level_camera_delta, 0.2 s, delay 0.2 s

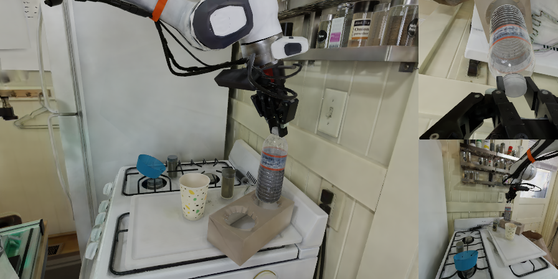R 177 159 562, 33 94 12, -45 5 89, 27. Camera 501, 1 32 95, 100 -5 0

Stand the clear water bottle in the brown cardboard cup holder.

R499561500500500499473
